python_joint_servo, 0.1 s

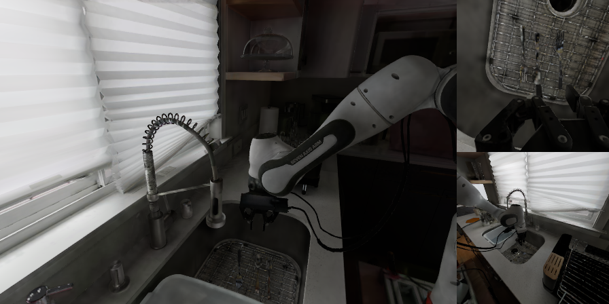R joints -11 3 1 -133 0 139 63, 513 -95 17, 1 -2 -100, 96 28 1, 40. Camera 327 533 549, 41 -84 -36, -90 -44 0
arm.servo_j([-0.195, 0.061, 0.014, -2.322, -0.008, 2.428, 1.105])
arm.gripper.move(0.040)

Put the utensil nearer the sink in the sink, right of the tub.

arm.servo_j([-0.194, -0.047, 0.014, -2.315, 0.009, 2.296, 1.093])
arm.gripper.move(0.039)
